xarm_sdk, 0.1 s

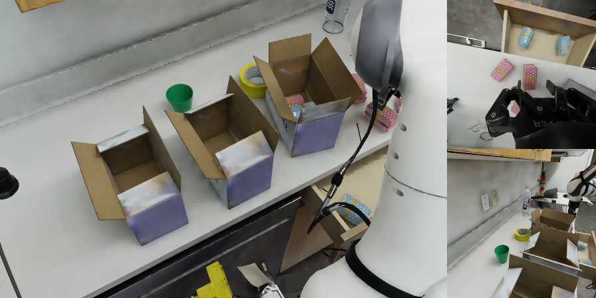R 558 -308 283, -1 1 -100, -49 87 1, 69. Camera -76 219 1060, 59 -7 -81, -17 -98 -4
arm.set_servo_cartesian([558.2, -308.2, 282.5, 179.5, -0.1, -150.8])
arm.set_gripper_position(662)

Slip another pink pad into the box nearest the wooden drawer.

arm.set_servo_cartesian([560.6, -309.9, 279.3, 180.0, 0.0, -150.8])
arm.set_gripper_position(659)
